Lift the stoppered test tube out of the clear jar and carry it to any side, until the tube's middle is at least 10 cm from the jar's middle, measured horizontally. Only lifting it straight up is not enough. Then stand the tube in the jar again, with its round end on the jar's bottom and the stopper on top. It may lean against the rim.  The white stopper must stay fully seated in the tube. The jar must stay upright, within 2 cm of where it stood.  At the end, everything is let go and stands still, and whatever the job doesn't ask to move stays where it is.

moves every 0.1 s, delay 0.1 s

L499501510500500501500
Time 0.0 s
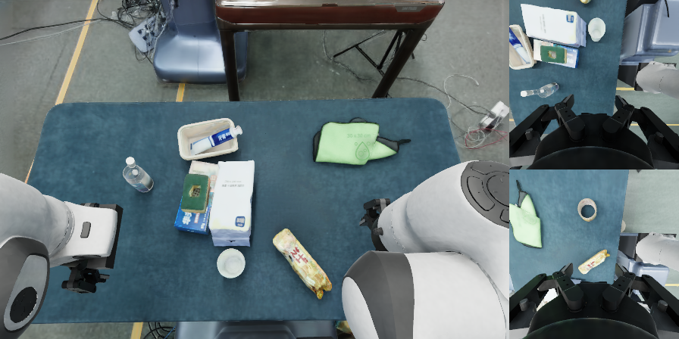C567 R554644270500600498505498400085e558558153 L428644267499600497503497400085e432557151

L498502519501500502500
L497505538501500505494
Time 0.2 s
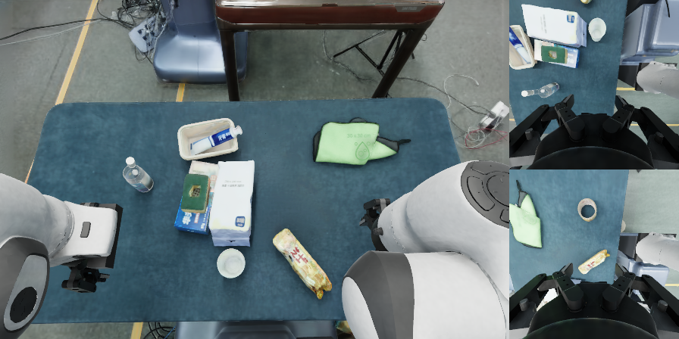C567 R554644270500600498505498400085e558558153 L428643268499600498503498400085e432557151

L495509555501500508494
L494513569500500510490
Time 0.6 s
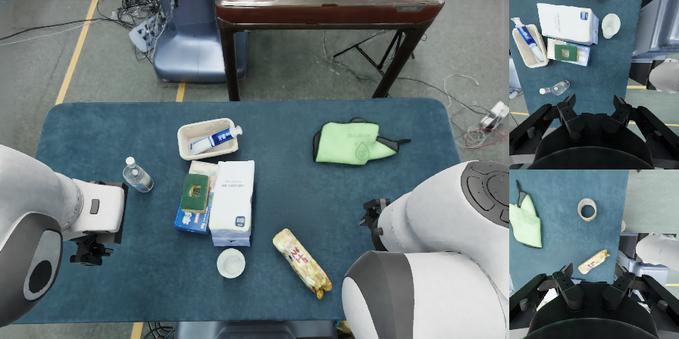C567 R554644270500600498505498400085e558558153 L427643281494600504502504400077e432553161

L491518582498499512495
L490517583499499512491
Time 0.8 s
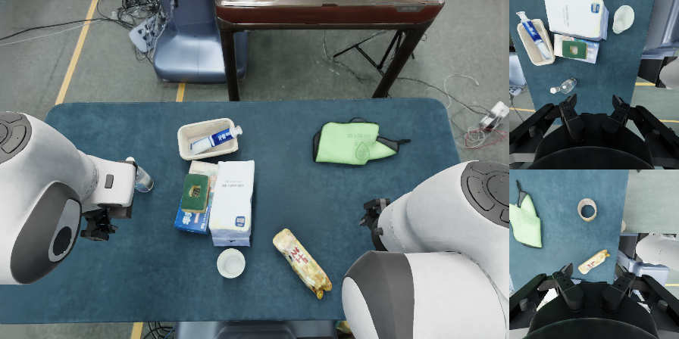C567 R554644270500600498505498400085e558558153 L426645291489599504502505400073e433550173

L491517582500499512495
L490518576501499511492
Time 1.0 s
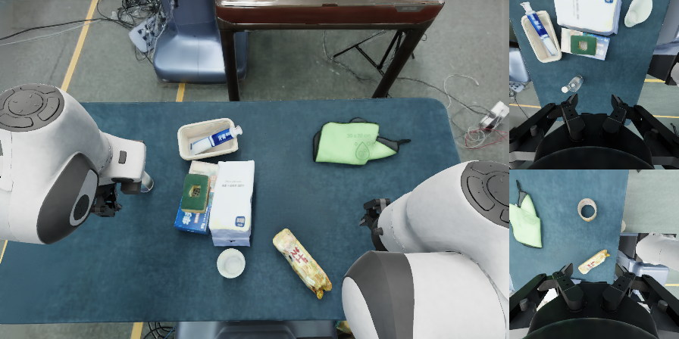C567 R554644270500600498505498400085e558558153 L425646300484599505502505400070e433549182

L491520569501499510500
L491523552500499506500
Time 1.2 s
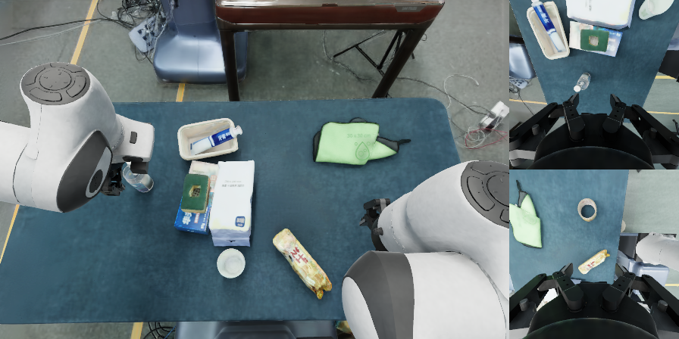C567 R554644270500600498505498400085e558558153 L424648311479598506501506400065e432550193

L491524538500499504500
L492518523
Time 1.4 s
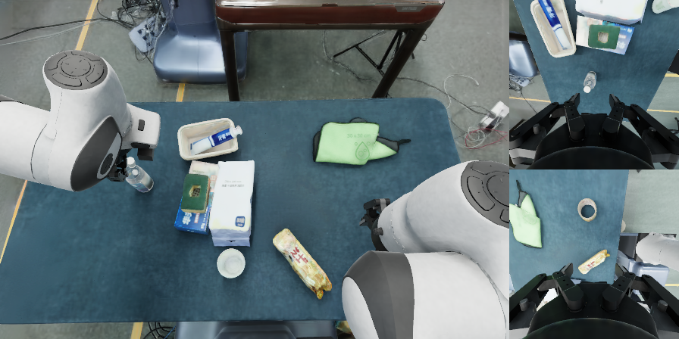C567 R554644270500600498505498400085e558558153 L423652320475597506501507400062e432551203

L494511513
L496505507
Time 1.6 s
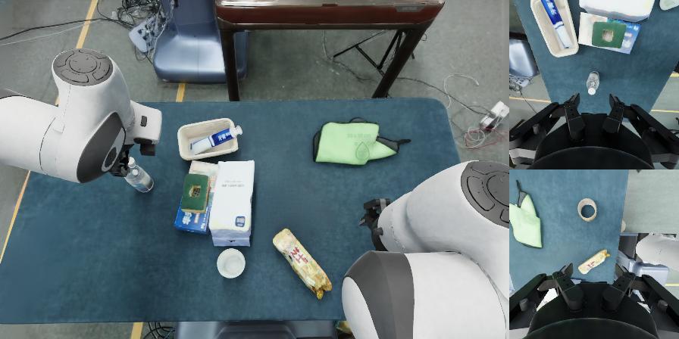C567 R554644270500600498505498400085e558558153 L422655323475597506501506400062e432552207

L497502505
L498502504
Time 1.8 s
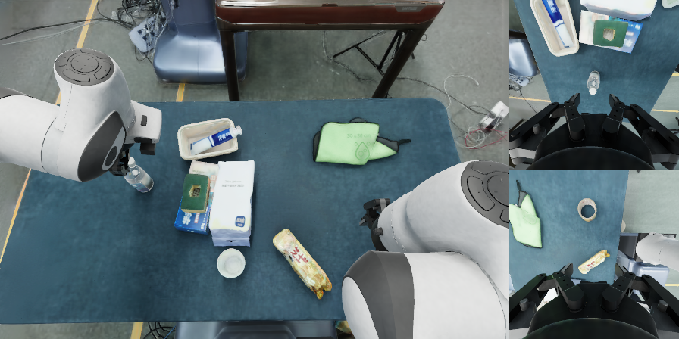C567 R554644270500600498505498400085e558558153 L422655324475597506501506400062e431553208

L499503503
L499504502
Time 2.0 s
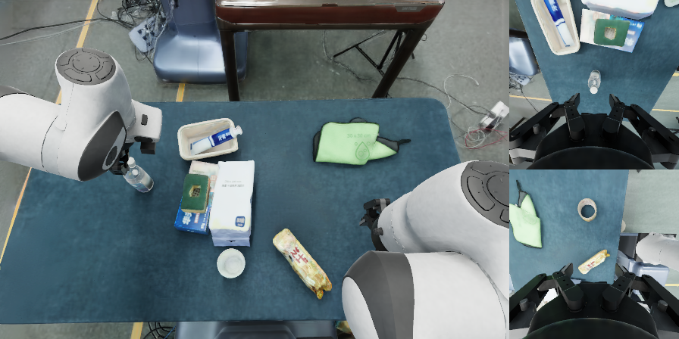C567 R554644270500600498505498400085e558558153 L421654325474596507502507400062e431553208

L500504501
L500502500
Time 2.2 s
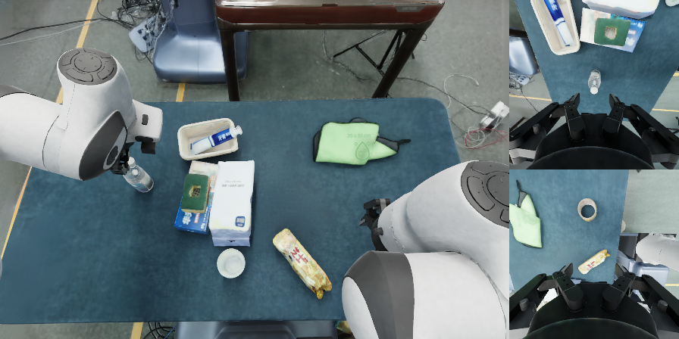C567 R554644270500600498505498400085e558558153 L421655325473596506502507400062e431553209

hold
hold
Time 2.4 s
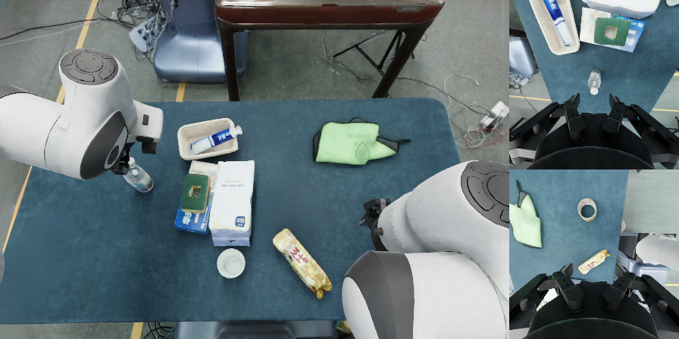C567 R554644270500600498505498400085e558558153 L421656325473596506502507400062e431553210

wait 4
L498508500
L496517501
L493529502500500499500
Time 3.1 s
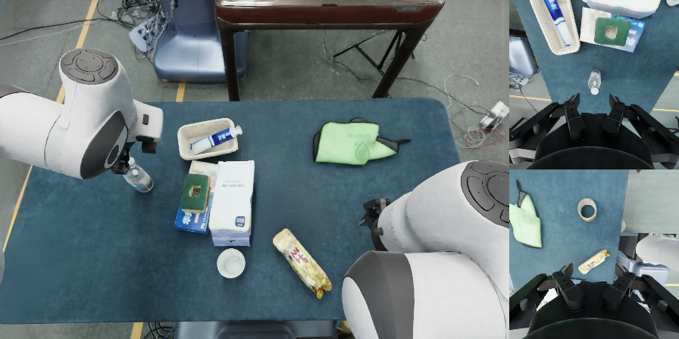C567 R554644270500600498505498400085e558558153 L421656325473596506502507400062e431553210

L491540503
L489546502500500498490
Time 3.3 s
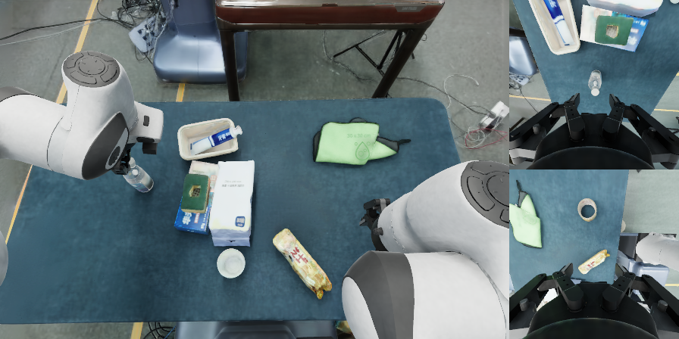C567 R554644270500600498505498400085e558558153 L420659326473596506502507400062e431554212

L489546501500500498490
L489541500500500499484
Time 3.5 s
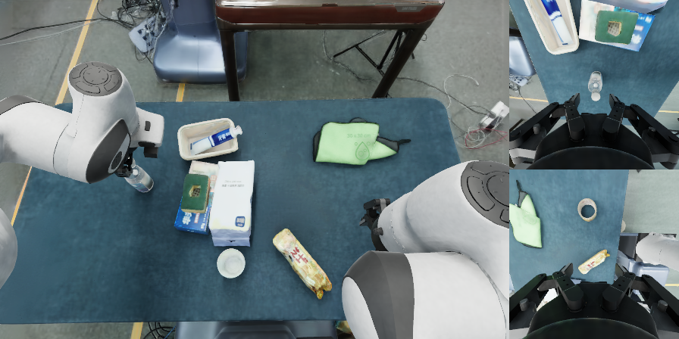C567 R554644270500600498505498400085e558558153 L419665327474596506502506400057e430555215

L490535500500500500493
L492526499500500500490
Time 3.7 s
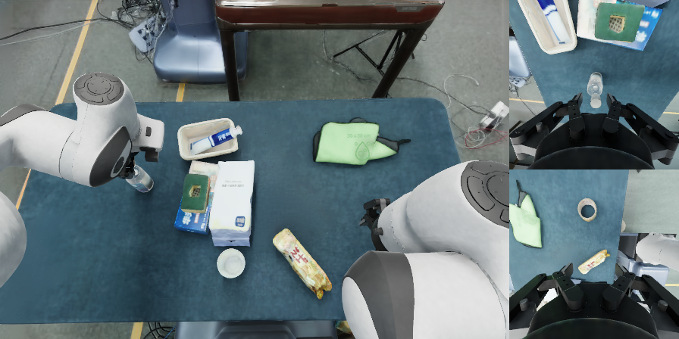C567 R554644270500600498505498400085e558558153 L417672327475597505502506400049e429556218

L494520499
L495512498
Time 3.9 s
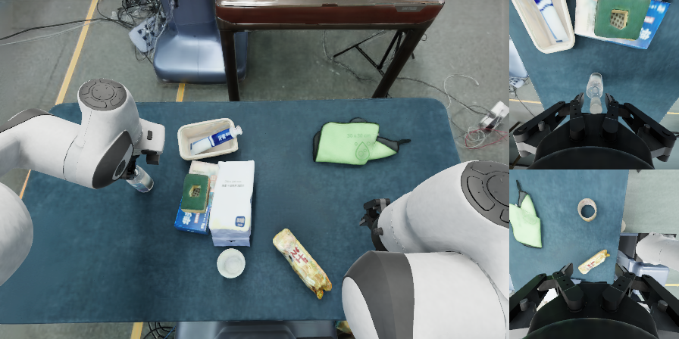C567 R554644270500600498505498400085e558558153 L417676327475597505502505400044e429557220

L496506498
L497503498
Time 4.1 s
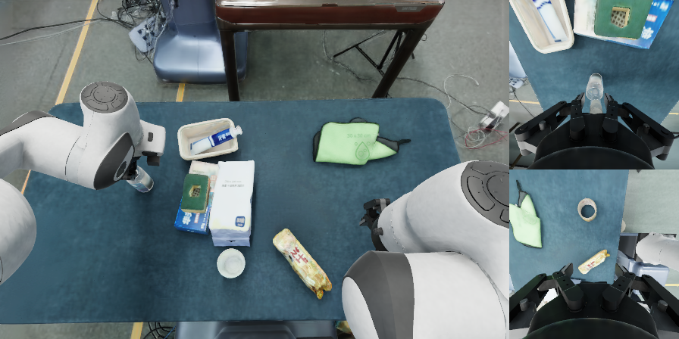C567 R554644270500600498505498400085e558558153 L416677327475597505502505400042e429558221

L497502498
L497502498
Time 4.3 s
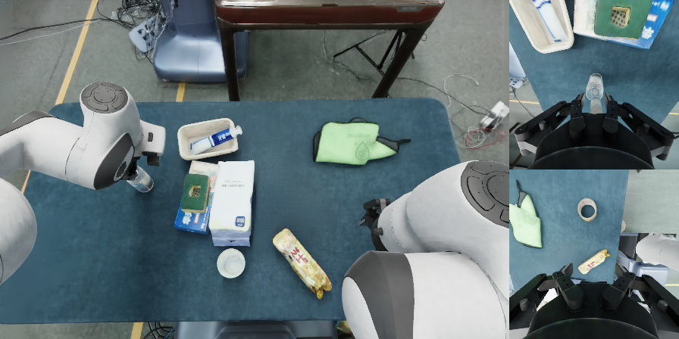C567 R554644270500600498505498400085e558558153 L416677327475597505502505400042e429558221

L497502498
L497502497
L499502497
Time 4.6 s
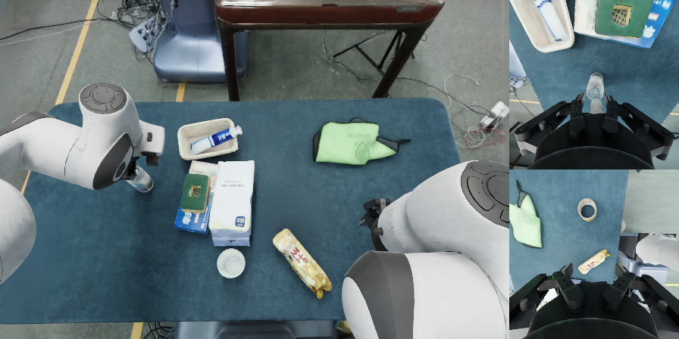C567 R554644270500600498505498400085e558558153 L416678327475597505502506400042e429558221

L500501497
L502499498
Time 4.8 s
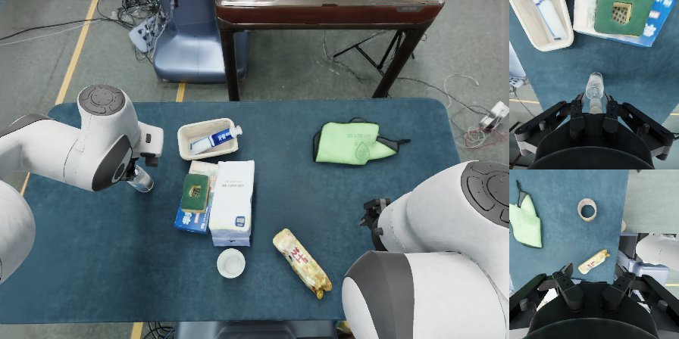C567 R554644270500600498505498400085e558558153 L415678327475597505502506400042e428558221

L502498499
L502498499
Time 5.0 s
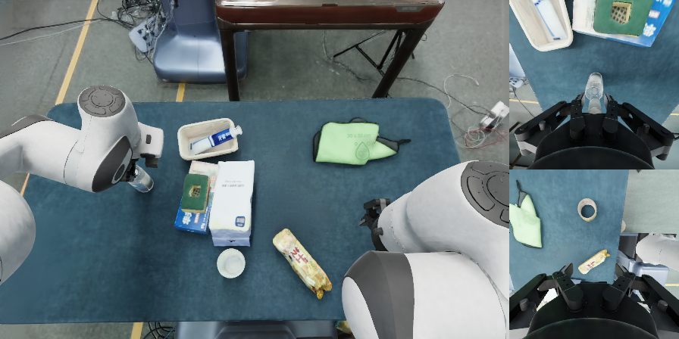C567 R554644270500600498505498400085e558558153 L415678327475597505502506400042e428558221

L501498499
L500498499
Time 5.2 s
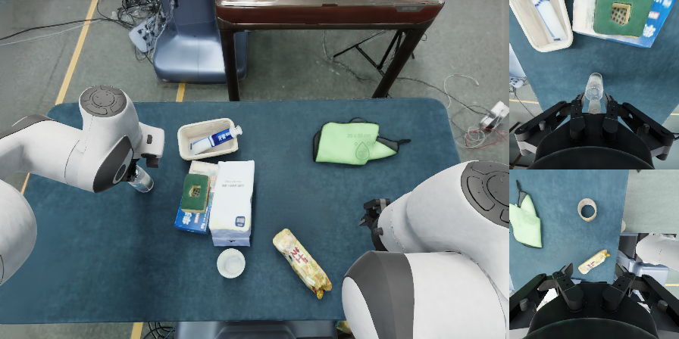C567 R554644270500600498505498400085e558558153 L416678327475597505502506400042e429558221

L499498499
L499498499
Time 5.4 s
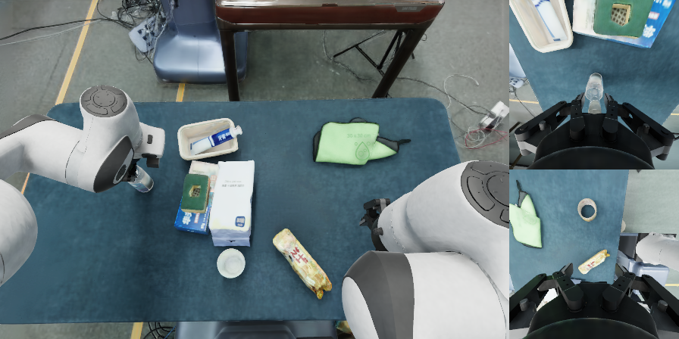C567 R554644270500600498505498400085e558558153 L416678327475597506502506400042e429558221

L500498499
hold
hold
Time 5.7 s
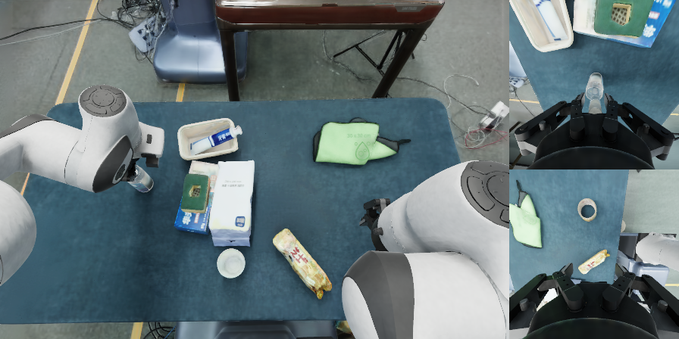C567 R554644270500600498505498400085e558558153 L415678327475597506502506400042e429558221

hold
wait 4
L500500500500500500460
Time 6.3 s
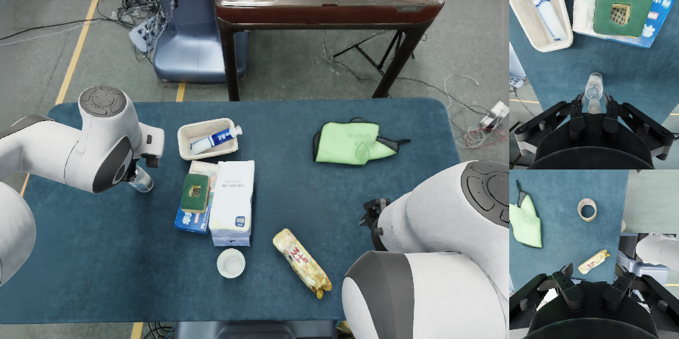C567 R554644270500600498505498400085e558558153 L416678327475597506502506400042e429558221

L500500500500500500460
L500500500500500500460
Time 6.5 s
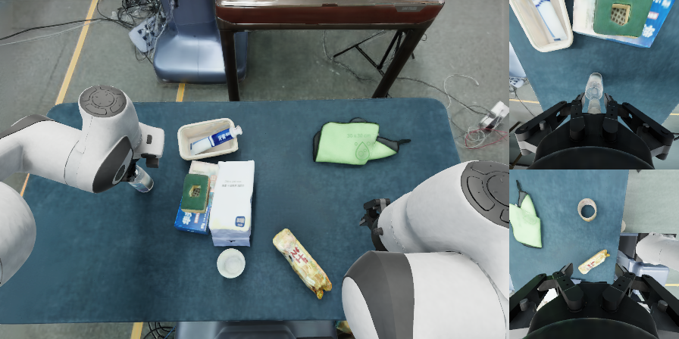C567 R554644270500600498505498400085e558558153 L416678327475597506502506400033e429558221

L500500500500500500475
L500500500500500500480
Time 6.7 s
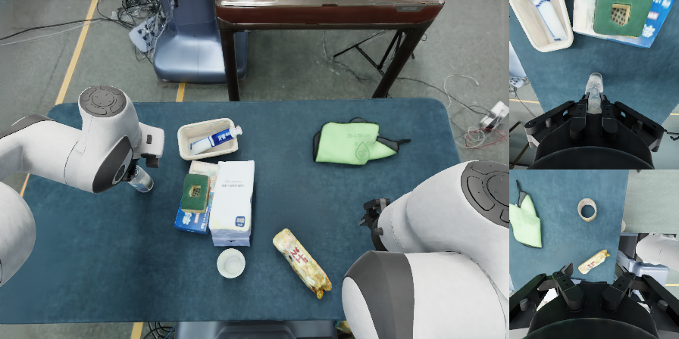C567 R554644270500600498505498400085e558558153 L416678327475597506502506400020e429558221

L500500500500500500480
L500500500500500500480
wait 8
L500496500
L501491500
L502486500
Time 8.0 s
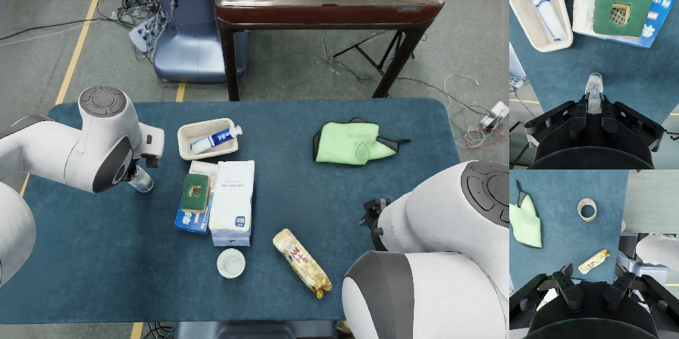C567 R554644270500600498505498400085e558558153 L416678326475597506502506400020e429558221

L502483499
L504478499
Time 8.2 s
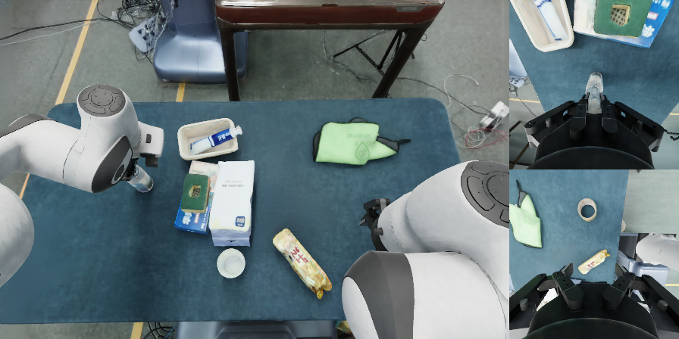C567 R554644270500600498505498400085e558558153 L415676327474596506502507400020e429557220

L505474499
L506471499
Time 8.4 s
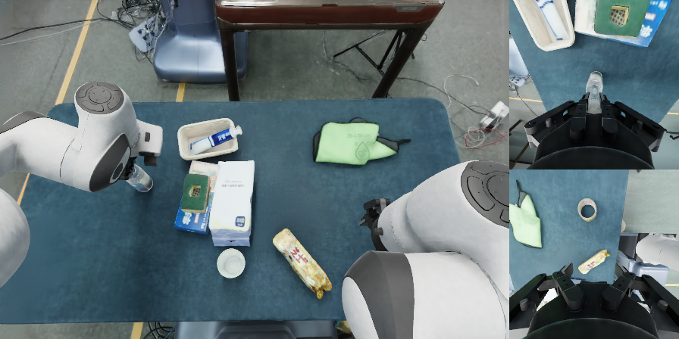C567 R554644270500600498505498400085e558558153 L415674326474596506502507400020e429556218

L507470500
L509465501
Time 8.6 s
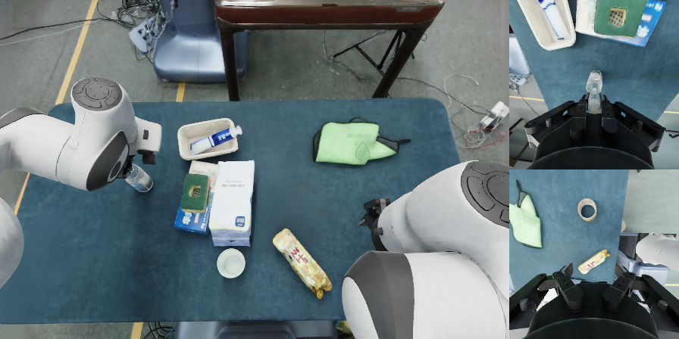C567 R554644270500600498505498400085e558558153 L416670326473596507502507400020e430555216

L510460501499500497490
L512456501499501496490
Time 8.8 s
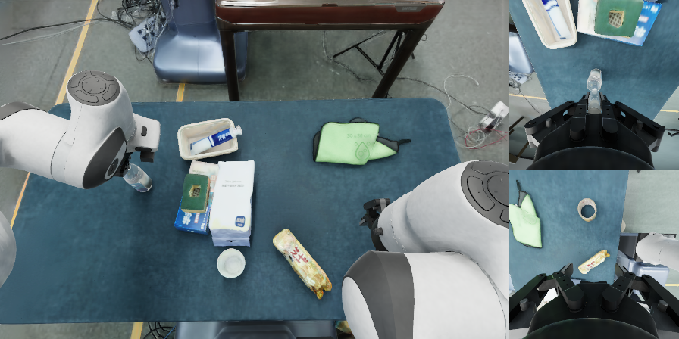C567 R554644270500600498505498400085e558558153 L416666326472596507502508400020e430555214

L513454501498501496490
L514450500498501496490
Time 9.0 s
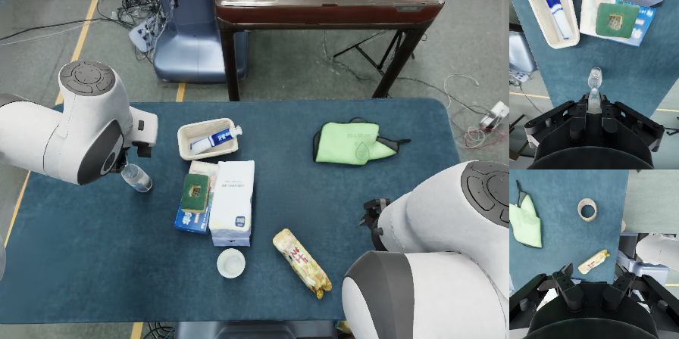C567 R554644270500600498505498400085e558558153 L416658325471595507503508400020e431553210

L515447499498502496490
L514454490498502495490
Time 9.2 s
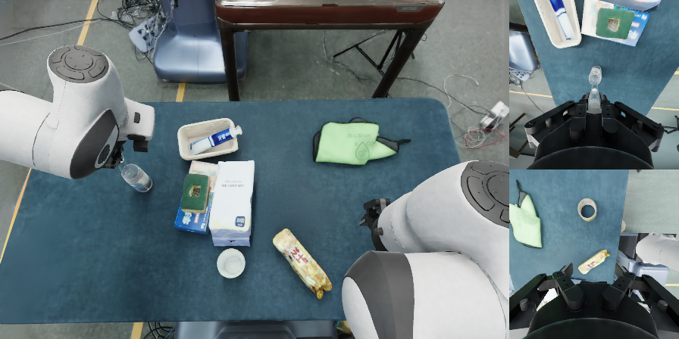C567 R554644270500600498505498400085e558558153 L417651325471595507503508400020e431552207

L512462481498502493490
L508476461497502492490
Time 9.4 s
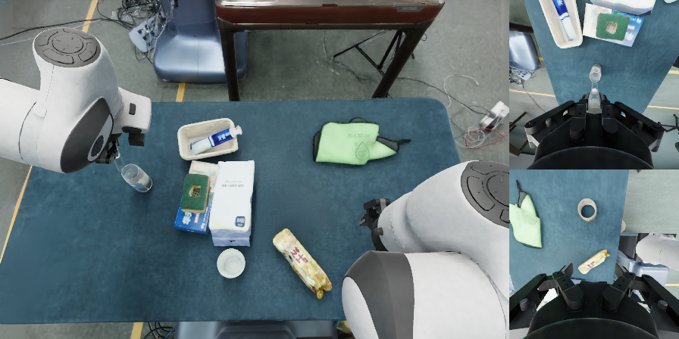C567 R554644270500600498505498400085e558558153 L418644324471595507503508400020e432552204

L504487445497502491490
L501496431497502490490
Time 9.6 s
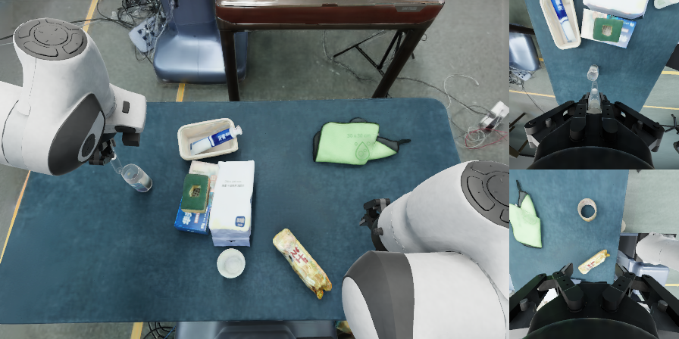C567 R554644270500600498505498400085e558558153 L419639319472596506504507400020e432551199

L498499424498502490490
L498499432498503490490
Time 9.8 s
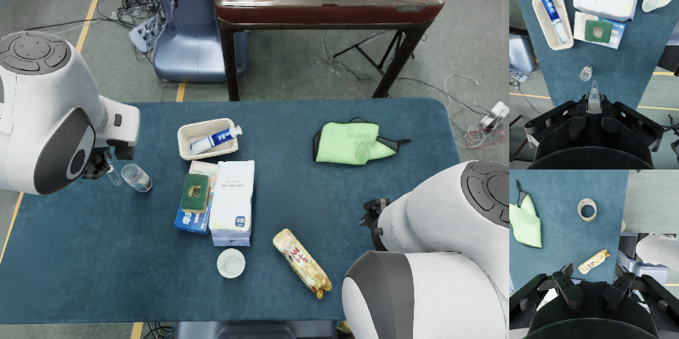C567 R554644270500600498505498400085e558558153 L418639310475597504504506400020e432550191

L500498444499503491490
L504498465500503493490
